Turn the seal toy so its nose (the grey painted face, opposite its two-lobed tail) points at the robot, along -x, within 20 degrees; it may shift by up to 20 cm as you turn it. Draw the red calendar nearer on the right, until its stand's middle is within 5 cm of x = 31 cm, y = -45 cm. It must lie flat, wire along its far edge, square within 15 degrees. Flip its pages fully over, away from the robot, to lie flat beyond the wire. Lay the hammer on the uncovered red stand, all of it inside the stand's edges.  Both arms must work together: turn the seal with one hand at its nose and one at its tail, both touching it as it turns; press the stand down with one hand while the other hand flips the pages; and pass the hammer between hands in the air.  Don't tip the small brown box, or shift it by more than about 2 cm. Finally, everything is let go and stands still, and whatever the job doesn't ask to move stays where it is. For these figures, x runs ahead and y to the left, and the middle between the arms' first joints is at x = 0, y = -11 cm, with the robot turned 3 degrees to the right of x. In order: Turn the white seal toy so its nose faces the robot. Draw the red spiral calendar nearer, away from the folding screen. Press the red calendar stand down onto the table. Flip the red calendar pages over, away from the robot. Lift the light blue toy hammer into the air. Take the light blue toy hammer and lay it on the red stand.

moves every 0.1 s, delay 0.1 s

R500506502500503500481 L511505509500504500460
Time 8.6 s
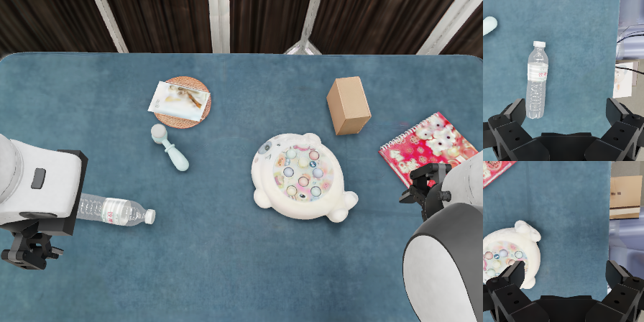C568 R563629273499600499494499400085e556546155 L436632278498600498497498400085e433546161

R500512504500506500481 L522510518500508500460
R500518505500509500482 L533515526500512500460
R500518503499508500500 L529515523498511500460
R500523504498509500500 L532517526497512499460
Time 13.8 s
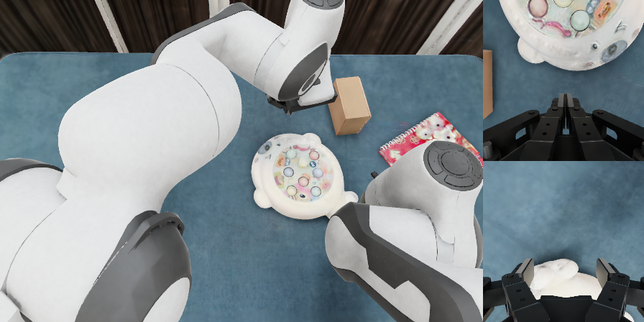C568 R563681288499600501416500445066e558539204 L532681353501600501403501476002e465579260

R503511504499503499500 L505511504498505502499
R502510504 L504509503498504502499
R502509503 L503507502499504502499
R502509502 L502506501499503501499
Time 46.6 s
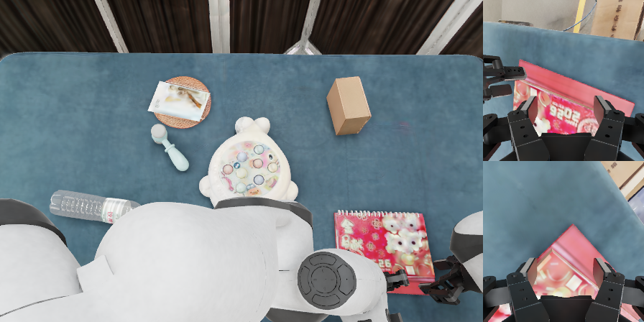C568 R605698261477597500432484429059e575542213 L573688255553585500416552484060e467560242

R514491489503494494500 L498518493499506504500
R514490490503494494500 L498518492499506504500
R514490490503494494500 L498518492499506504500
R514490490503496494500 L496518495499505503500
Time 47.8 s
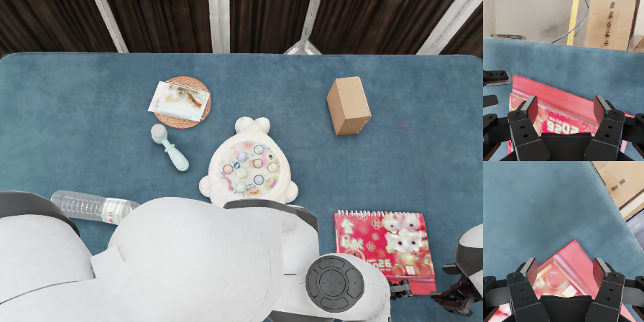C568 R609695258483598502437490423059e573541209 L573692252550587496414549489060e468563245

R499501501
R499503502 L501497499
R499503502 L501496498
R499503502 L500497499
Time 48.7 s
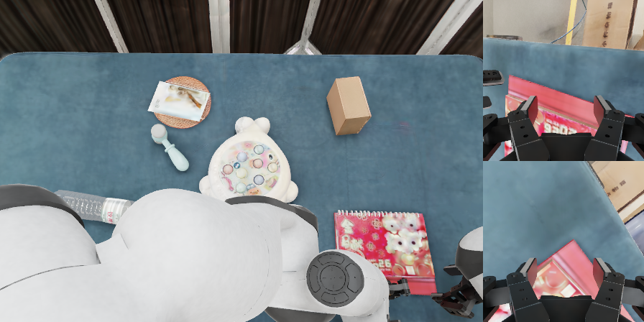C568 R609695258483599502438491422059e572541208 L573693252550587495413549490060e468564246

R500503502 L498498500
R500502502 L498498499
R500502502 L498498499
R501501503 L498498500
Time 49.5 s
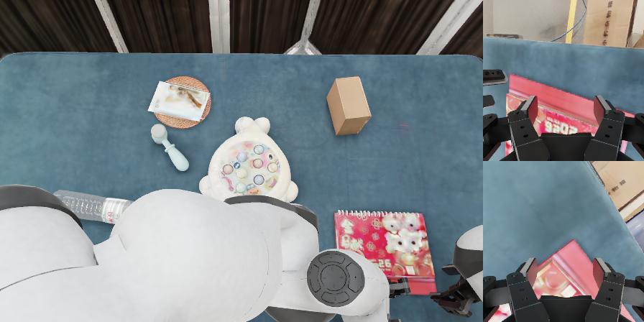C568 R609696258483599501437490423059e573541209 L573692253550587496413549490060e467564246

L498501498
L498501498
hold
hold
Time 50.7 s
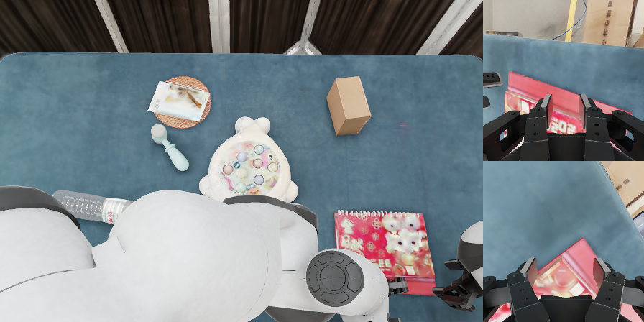C568 R611696261482598502437490423059e575542211 L573693254549587497413548488020e468563245

R501517501 L510519503500499499480
R501516501 L511520502499500498491
R502514502 L512521503
R501509503 L512522502
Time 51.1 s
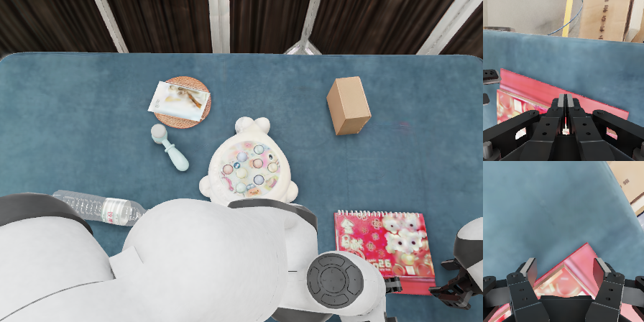C568 R611701260481598500437488423059e578544215 L572696254548588498412547489001e471564244

R501505504502498499500 L513522503498500497500
R501502504502498499500 L513521502498500497499
R501500504503498499500 L514521502499500497499
R501499504503498499500 L514520502499500497499
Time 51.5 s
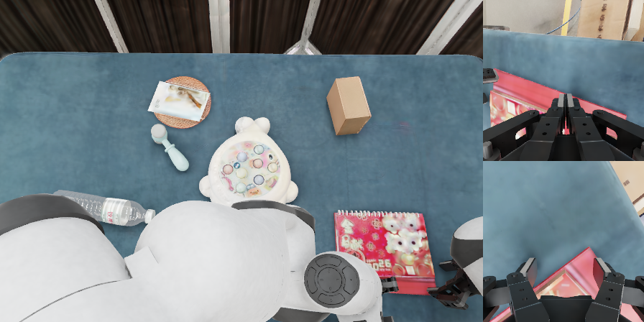C568 R611702260482598499437488423059e579544216 L572699254548588498413547488002e473566244

R500500503502498499500 L514521502
R499500503 L513520502
R499500502 L513518502498499498499
L513515502498499498499
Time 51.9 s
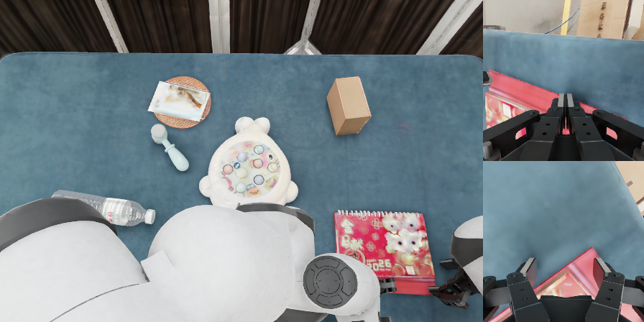C568 R611702261482598500439489422059e579544216 L572701254548588498413548489002e475567244

L512515502498499498499
L512515502
L512515502
L511515501
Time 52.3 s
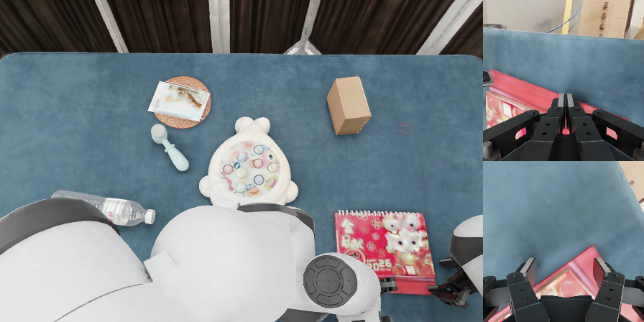C568 R611702262482598501439490422059e579544216 L574701255549587499413549488002e475567244

R500500500 L500500500500500500499
L500500500
hold
hold
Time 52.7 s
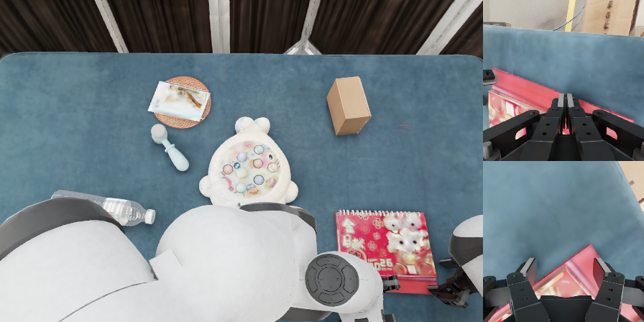C568 R611702262482598501439490422059e579544216 L574701255550587499414549488002e476568244

R499500500 L498502499
L498505499
R497500500 L498507499
R496500500 L498509499
R493500500 L499511498
R491500500 L498513498
R489500498 L498513498
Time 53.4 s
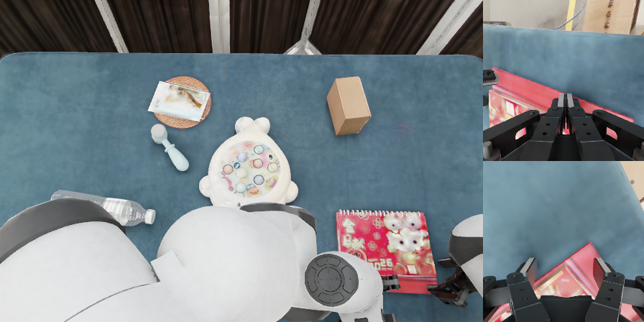C568 R610702262482598501439490421059e579544217 L575701256550587499414550488002e476568244

R488500497 L498513498
R489500496 L497513498
R489499495 L497513498
R488499494 L497513498
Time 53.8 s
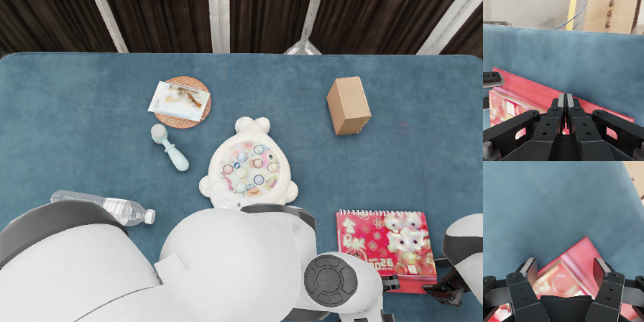C568 R609702262483598501439490421059e579544217 L575701256550586499414550488002e477568243

R486498493 L497513498
R486498493 L497513498
R486498493 L497513498
R487498493 L497513498
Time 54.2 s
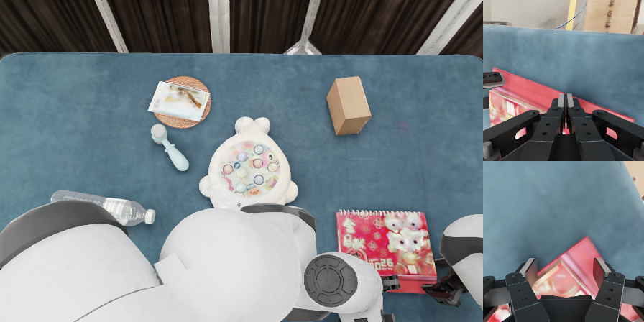C568 R609702262483599502438491422059e578544217 L575701256550586499414550488002e477568243

R487498493 L497513498
R487498493 L497513498
R488498493 L497513498
R488498494 L497513498
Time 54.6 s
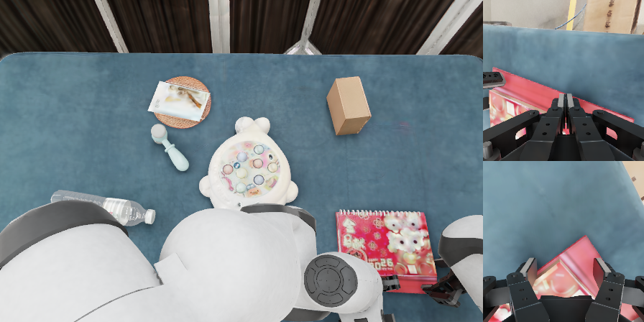C568 R608702262484599502438491422059e578544216 L575701256550586499414550488002e477568243

R488498494 L497513498
R488498494 L497513498
R488498494 L497513498
R488498494 L497513498
R488498494 L497513498
R488498494 L497513498
R488498494 L497513498
R488498494 L497513498
R488496494 L497513498
R488494494 L497513498
R488489494 L497513498
R488485495 L497513498
R488479496 L497513498
R488474497 L497513498
R488471499500501501500 L497513498
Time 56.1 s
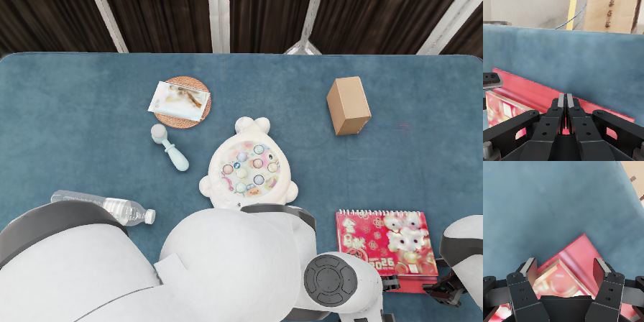C568 R608700263484599503438492422059e576543214 L575701256550586500414550488002e477568243

R489469500502503501500 L498513497
R488470501502508501500 L498513497
R488470503503512502500 L498513496
R487471507503516503500 L498513496
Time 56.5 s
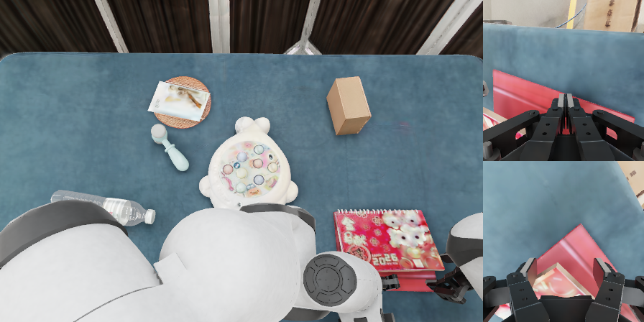C568 R607693265485599506434494426059e571541209 L575701256550586500414550488002e477568244

R487472509503518503500 L498513496
R487473512503519503500 L498513496
R488473515503520504500 L498513496
R488474517503520504500 L498513496
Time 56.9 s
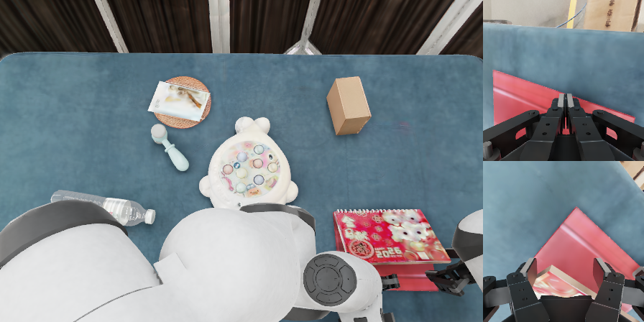C568 R606687269485598513421496439059e567539204 L575701256550586500414550488002e477568244

R489475519503520504500 L498513496
R494479523502515504500 L498513495
R498483527501509503500 L498513495
R505484528501503502500 L498513495
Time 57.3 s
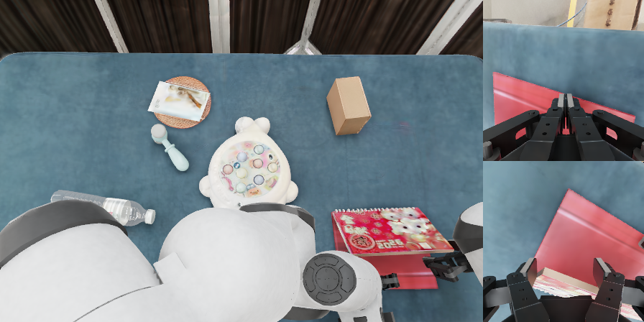C568 R604683273485597517413495452059e564539202 L574701257550586500414550488002e477568244

R511484529501499501500 L498513494
R512487523 L498513494
R513488522500494499500 L498513494
R513490520499491499500 L498513494
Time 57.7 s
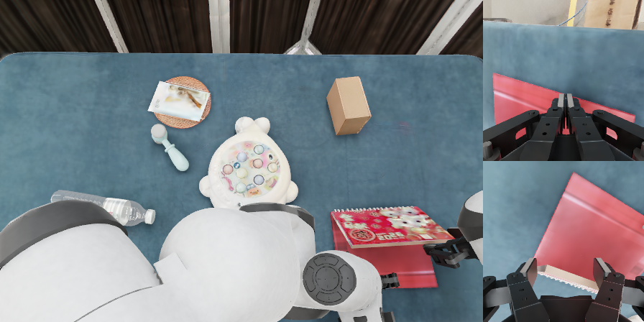C568 R604680279484597519414495450059e564538202 L574701257550586500414550488002e477568244

R512490520499489498500 L498513494
R512492520499489498500 L498513494
R511493519500489498500 L498513494
R511495517500490498500 L498513494
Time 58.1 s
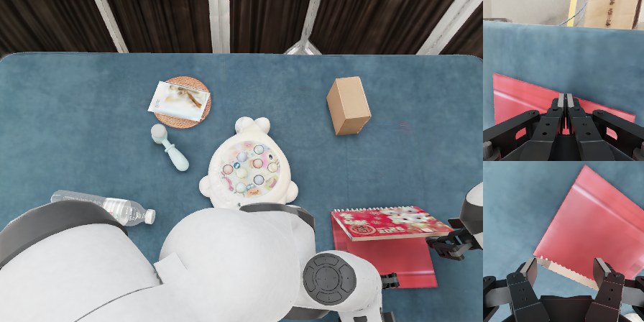C568 R604677283484597517419497442059e564539202 L574701257550586500414550488002e477568244

R511496516500490498500 L498513494
R511496515499490498500 L498513494
R511496514499491499500 L498513494
R511497511499494499500 L498513494
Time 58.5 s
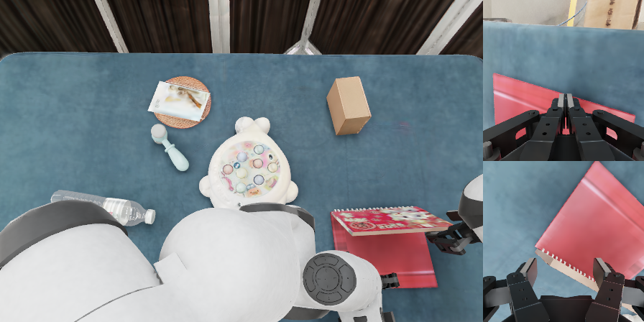C568 R603676285484597516423498436059e564539203 L574701257550586500414550488002e477568244

R512498509499496499500 L498513494
R513499507499497499500 L498513494
R513499506 L498513494
R513498506 L498513494
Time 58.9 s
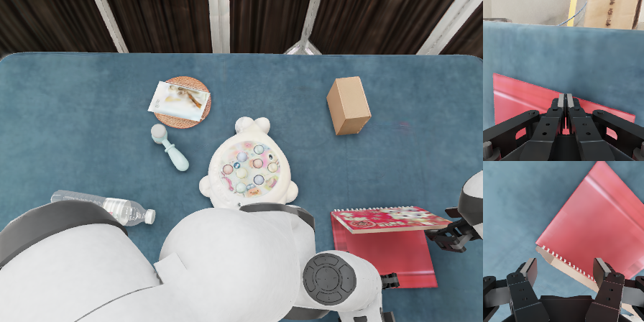C568 R603676286484597516425498434059e565539204 L574701257550586500414550488002e477568244

R512499506 L498513494
R510499503 L498513494
R508500501 L498513494
R504500498 L498513494
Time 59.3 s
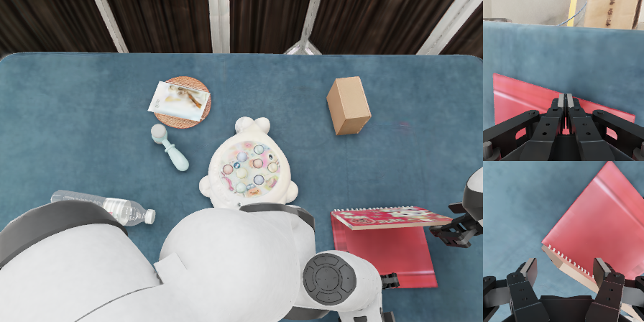C568 R606676288484598515426498433059e566539205 L574701257550586500414550488002e477568244

R502500498 L498513494
R499499498 L498513494
R498499499 L498513494
R498499499 L498513494
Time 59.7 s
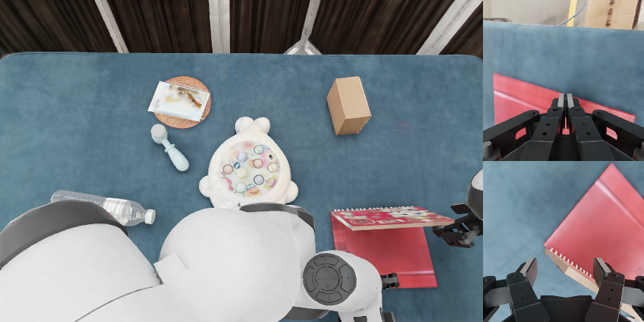C568 R607676288484598514426498432059e567539206 L574701257550586500414550488002e477568244

R498499499 L498513494
R498499499 L498513494
R498499499 L498513494
R498499499 L498513494
R498499499 L498513494
R498499499 L498513494
R499499499 L498513494
R499499498 L498513494
R499499498 L498513494
R499499498 L498513494
R497497505499493499500 L498513494
R495496513499485499500 L498513494
R494494520498478498500 L498513494
R494492527498475498500 L498513494
R495495534496474499500 L498513494
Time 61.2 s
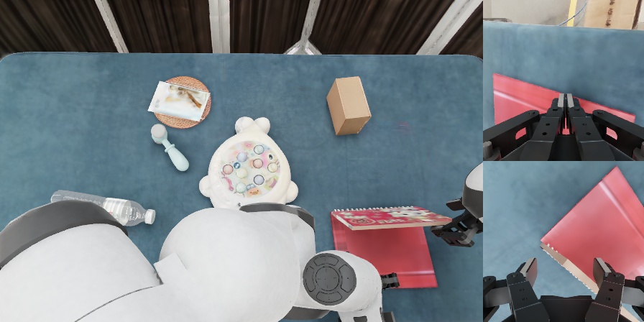C568 R605675289484598511437498423059e567539207 L574701257550586500414550488002e477568244

R495499538495474500500 L498513494
R496505542492475501500 L498513494
R497511545491476502500 L498513494
R500521545487480503500 L498513494
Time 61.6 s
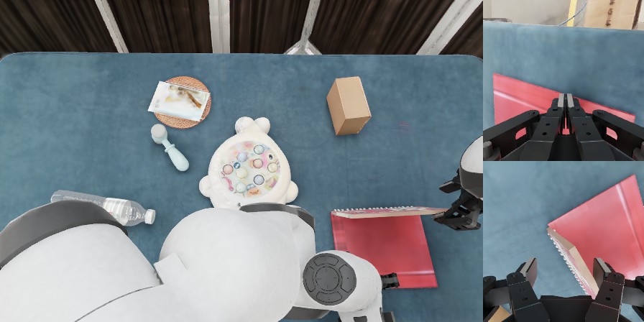C568 R603671297484599500461494408059e569541212 L574701257550586500414550488002e477568244

R503530543483483504500 L498513494
R505537542482489504500 L498513494
R506541542481493503500 L498513494
R506543541483498502500 L498513494
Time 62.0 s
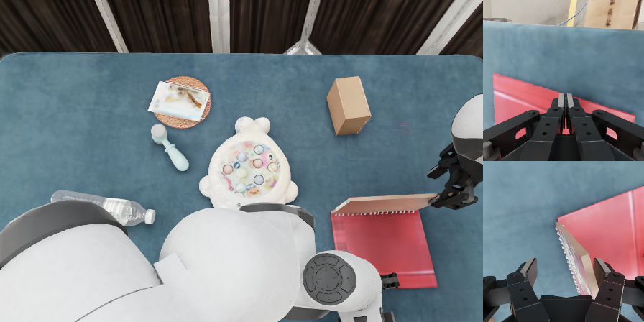C568 R602677305482597482477478405059e576548225 L574701257550586500414550488002e477568244

R506543540484500501500 L498513494
R506541540488501500500 L498513494
R506539540491502499500 L498513494
R506530543494502498500 L498513494
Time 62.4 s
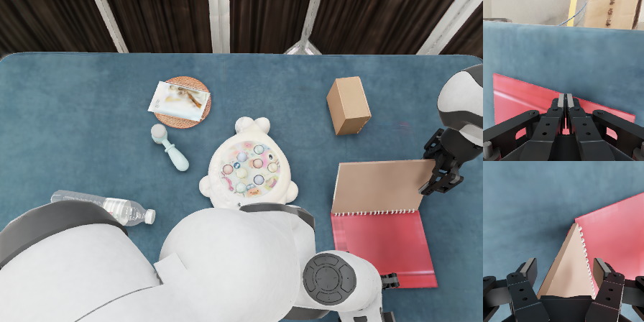C568 R603687314479593471480467408059e583558239 L574701257550586500414550488002e477568244

R506521544496502498500 L498513494
R506508543498502497500 L498513494
R506497541499502497500 L498513494
R505484531503502497500 L498507494
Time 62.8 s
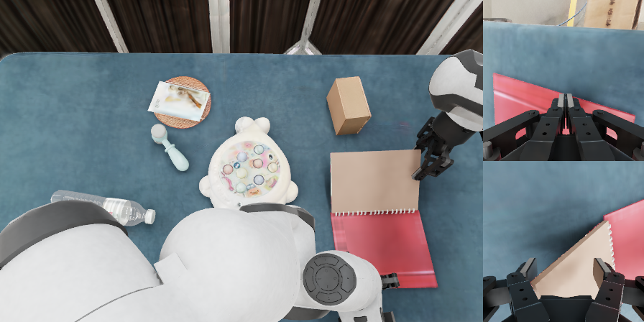C568 R604689324479593470479466408059e585565246 L575701257550586500414550488002e477568244

R504475522507502497500 L498500494
R502471513505502497500 L498490494
R499468506504502498500 L498481494
R497467502 L497466496
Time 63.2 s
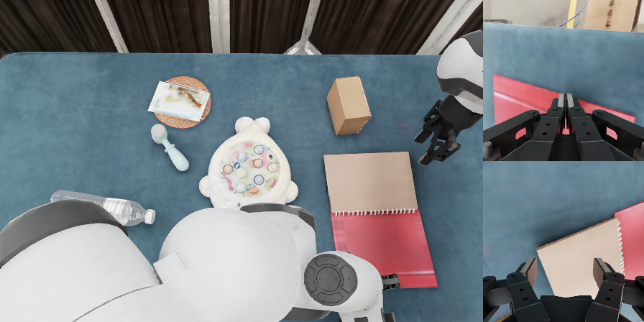C568 R606681330481595475479471407059e584564246 L575700255550587499414550488002e475567244

R496468499 L495453500
R494479498 L492459503
R494489498 L488471503
R494498499 L484485500502501502499
